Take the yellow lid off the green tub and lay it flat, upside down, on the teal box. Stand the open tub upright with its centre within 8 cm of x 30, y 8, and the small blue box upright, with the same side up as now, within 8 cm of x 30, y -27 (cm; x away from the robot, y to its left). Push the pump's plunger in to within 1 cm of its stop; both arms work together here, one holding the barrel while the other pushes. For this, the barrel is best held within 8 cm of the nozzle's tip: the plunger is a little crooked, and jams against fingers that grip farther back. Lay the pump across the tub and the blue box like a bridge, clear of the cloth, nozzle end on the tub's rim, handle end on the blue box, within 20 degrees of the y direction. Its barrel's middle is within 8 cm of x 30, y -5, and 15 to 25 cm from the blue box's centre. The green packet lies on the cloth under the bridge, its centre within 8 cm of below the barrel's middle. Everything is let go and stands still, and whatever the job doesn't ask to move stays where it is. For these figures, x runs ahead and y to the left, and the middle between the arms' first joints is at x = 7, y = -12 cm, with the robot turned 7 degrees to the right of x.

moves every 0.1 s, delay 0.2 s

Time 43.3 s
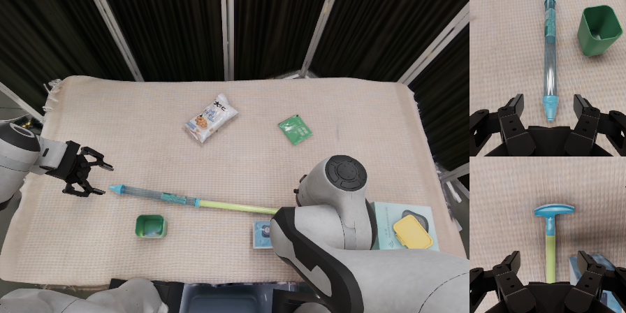C568 R548694290500600502489501401068e555549209 L406694309554584491483501401060e423554251

R500544502498500499490 L518542494
R500541501 L515537497
R500538501 L513534499
R500529502 L508525500
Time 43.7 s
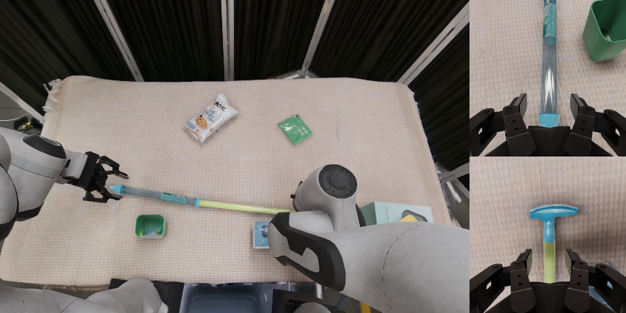C568 R548704289500600501488501401044e554550223 L414704307554584493484502401056e425556257

R500520504 L503518501
R500513506 L499511501
R499508508 L498507503
R499506508 L498505504
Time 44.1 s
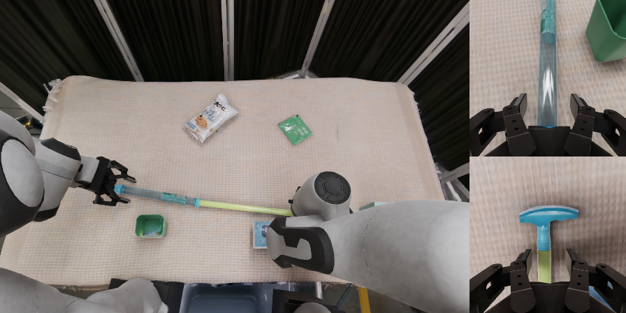C568 R548711288500600500489500401044e553552232 L417710306554584491484501401056e427559263

R499506507 L498505504
R500506505 L498505503
R501506503 L498505503
R501504501 L498503503
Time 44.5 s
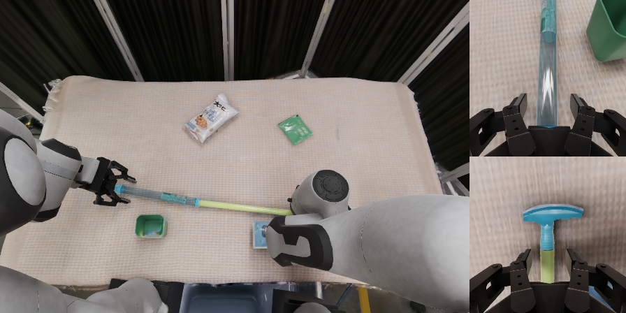C568 R548711289500600500489500401044e553553234 L417710306554584492484501401056e428559263

L499502503
hold
R499498500 L502499501
R499498500 L502498500
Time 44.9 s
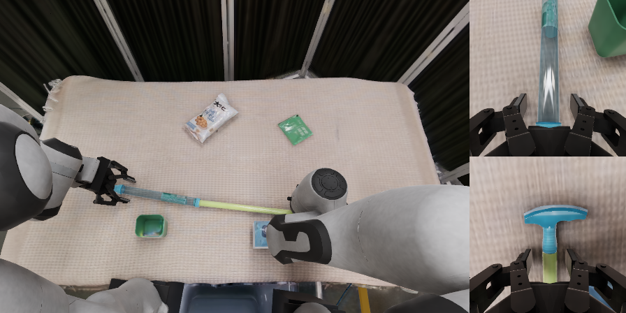C568 R548713290501600500488500401044e553553237 L416712307553584492484500401056e428560265

R499498500 L502498499
R499498499 L502498499
R499498499 L502498499
R499498499 L502498499
R500498499 L501498499
R500498499 L501498499
R500498499
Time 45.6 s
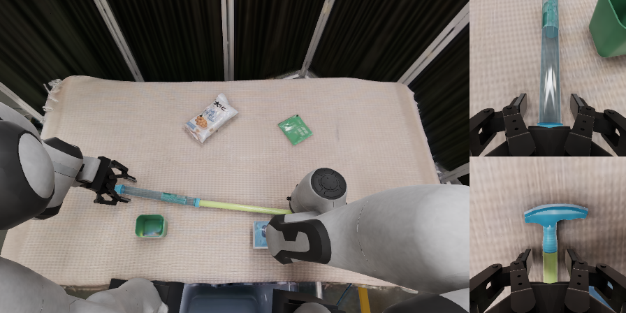C568 R548713290500600500489500401044e553554237 L416712307553584491484500401056e428560265

R500498499
R500498499500500500460 L500499500500500500460
R501499499500500500460 L500499500500500500460
R501499498500500500460 L500499500500500500460
R501500498499500500468 L500499500500500500460
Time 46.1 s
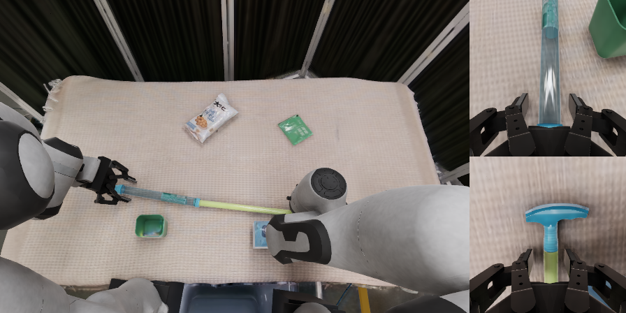C568 R548713290500600500488500401037e553553236 L416712307553584491484500401047e428560265

R500500498499500500478 L500499500500500500466
R500500498499500500482 L500499500500500500474
R500493504499500500482 L500494504500500500474
R499486509499500500482 L500489508500500500474
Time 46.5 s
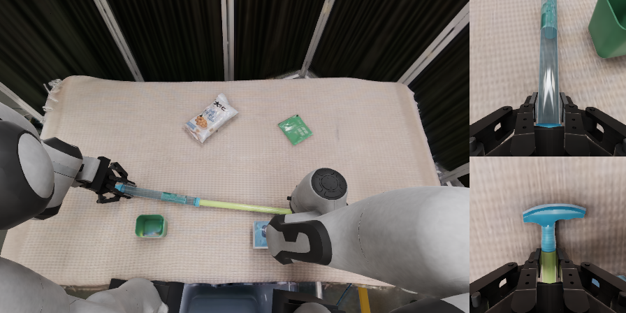C568 R548713290500600500488500401018e553553236 L416712307554584491484500401026e428560265

R487483513 L500484511
R475483517 L500481513
R455488518 L500485510
R439493516 L500490506
